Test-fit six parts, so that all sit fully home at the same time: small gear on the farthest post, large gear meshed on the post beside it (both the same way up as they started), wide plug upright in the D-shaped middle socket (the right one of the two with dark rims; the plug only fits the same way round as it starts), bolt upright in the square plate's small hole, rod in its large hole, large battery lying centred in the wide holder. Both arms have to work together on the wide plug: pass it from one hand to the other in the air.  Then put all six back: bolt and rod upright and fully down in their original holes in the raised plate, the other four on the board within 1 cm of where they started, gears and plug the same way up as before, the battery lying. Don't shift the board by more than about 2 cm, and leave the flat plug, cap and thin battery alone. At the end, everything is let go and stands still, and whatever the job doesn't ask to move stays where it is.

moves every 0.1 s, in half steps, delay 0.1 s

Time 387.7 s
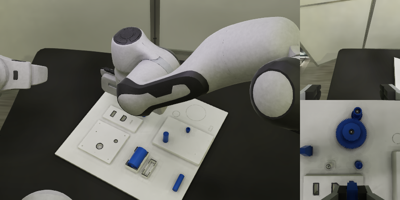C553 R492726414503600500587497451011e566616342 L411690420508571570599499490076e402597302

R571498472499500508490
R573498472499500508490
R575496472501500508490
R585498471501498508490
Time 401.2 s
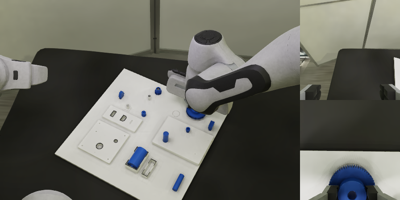C553 R538735420500600497588499452032e588613342 L411690420508571570599499490076e402597302

R498508500
R498506498
R500502496
R502500496
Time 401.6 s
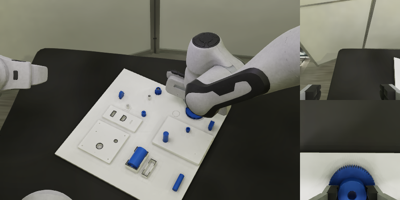C553 R537736420501600500587499451032e587613342 L411690420508571570599499490076e402597302

R502500496
R504500496
R504500496
R504500496
R504500496
R504500496
R504500496
R504500496498500500514
R502500496498500500512
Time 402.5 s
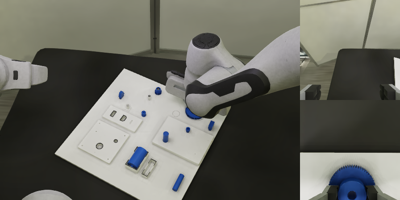C553 R537736420501600500587500451032e587613342 L411690420508571570599499490076e402597302

R502500498498500500511
R500496502
R500494504
R500494504
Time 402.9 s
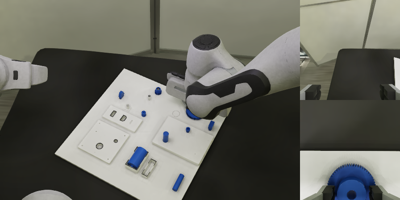C553 R538737419501600500587499451042e587613342 L411690420508571570599499490076e402597302

R498494504
R498494502
R496474502
R496456502
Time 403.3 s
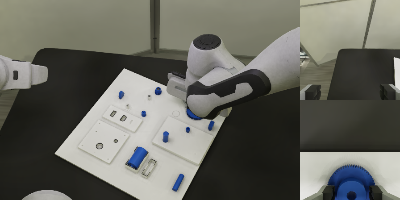C553 R538737419501600500587499451042e588613342 L411690420508571570599499490076e402597302

R479442514
R464438522
R443454534
R427472546
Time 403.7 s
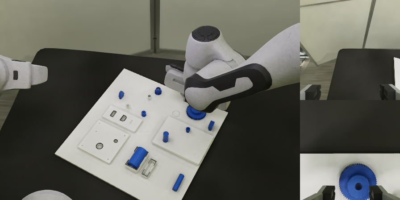C553 R536731421500600501587501450042e588611340 L411690420508571570599499490076e402597302

R415492553
R432506542
R429518548494502503495
R429522554494504503495
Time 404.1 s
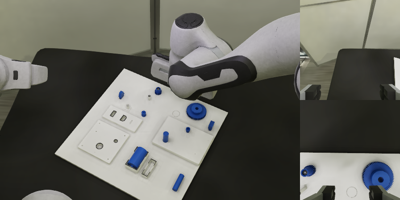C553 R525725427501600502588500452042e582613342 L411690420508571570599499490076e402597302

R424520561494504503500
R435520551494504501505
R439530547
R448536542
